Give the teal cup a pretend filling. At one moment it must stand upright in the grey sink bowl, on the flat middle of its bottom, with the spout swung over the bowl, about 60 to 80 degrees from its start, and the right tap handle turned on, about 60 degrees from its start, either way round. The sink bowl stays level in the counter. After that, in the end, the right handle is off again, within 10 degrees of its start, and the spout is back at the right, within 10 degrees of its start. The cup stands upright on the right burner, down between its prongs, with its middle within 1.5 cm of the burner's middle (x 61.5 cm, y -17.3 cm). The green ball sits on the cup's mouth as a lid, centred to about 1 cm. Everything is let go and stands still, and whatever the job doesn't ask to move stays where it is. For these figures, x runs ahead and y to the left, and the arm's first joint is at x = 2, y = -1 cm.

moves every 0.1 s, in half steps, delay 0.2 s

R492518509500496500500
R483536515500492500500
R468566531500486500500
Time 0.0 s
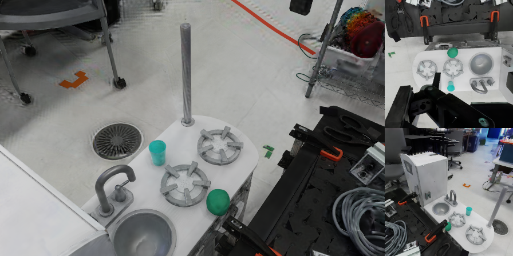C548 R536552344502600498437500422087e629465273

R458590541500482500500
R448614554500476500500
R440630560500472500500
R437638566500470498500
R435642570500470498500
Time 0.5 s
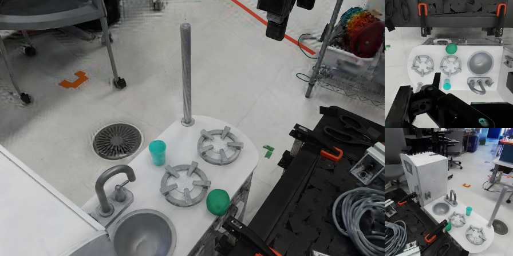C548 R529567350501600499446499416087e619463281

R432642571500470498500
R428638574500468498500
R425638578500468498500
R423638580500468498500
R421640579500470498500
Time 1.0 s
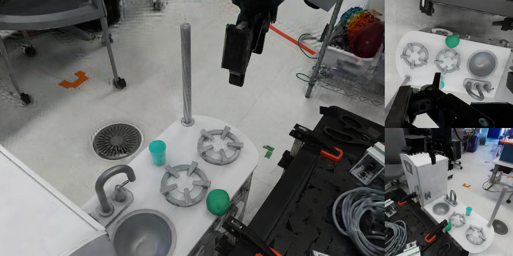C548 R520590359500600499460499408087e600462296

R419642579500470500500
R419642579500470500500
R419644579500470500500
R418644581500470502500
R416644580500470502500
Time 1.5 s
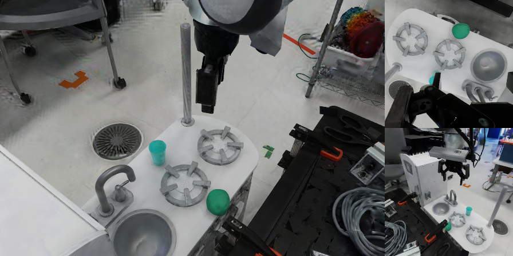C548 R509615370502600500478500403087e577472314

R416646580500470502500
R415646578500470502500
R412648580499470504500
R412648580501470504500
R414646582501470504500
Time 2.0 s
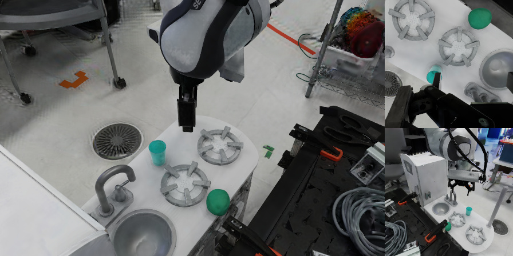C548 R498640381502600499496499400087e560491329

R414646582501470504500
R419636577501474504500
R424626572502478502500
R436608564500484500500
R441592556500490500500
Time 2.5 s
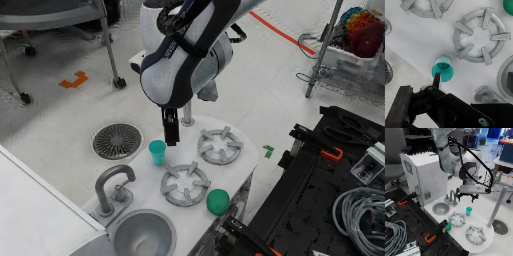C548 R485667393501600500514500401087e550518340

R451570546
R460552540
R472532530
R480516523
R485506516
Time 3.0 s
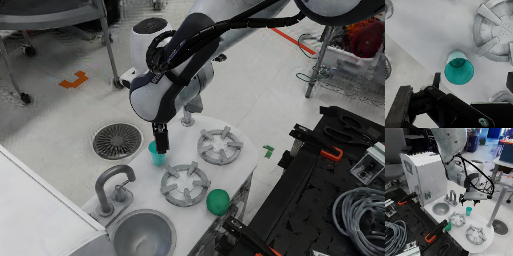C548 R479680398500600501517500401087e547535343

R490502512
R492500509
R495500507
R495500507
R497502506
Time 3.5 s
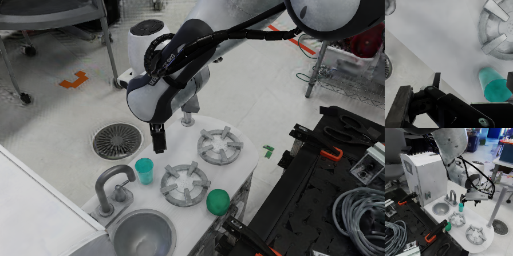C548 R477681400500600500517500401087e547539343

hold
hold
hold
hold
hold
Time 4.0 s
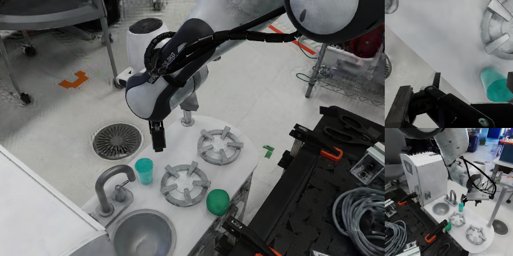C548 R477681401500600500518500402087e548541344

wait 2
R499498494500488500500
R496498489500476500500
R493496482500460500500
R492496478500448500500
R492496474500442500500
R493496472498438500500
